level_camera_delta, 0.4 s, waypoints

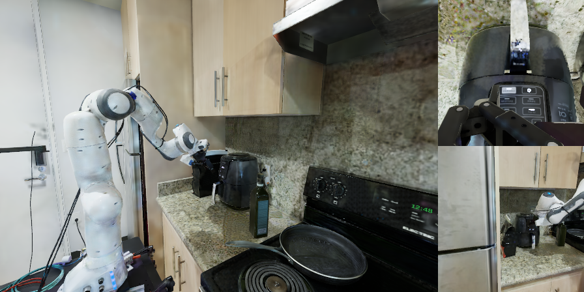R -52 313 1093, 50 82 28, -49 0 87, 87. Camera 558, 0 14 99, 100 0 0

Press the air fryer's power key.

R514521507500500500456
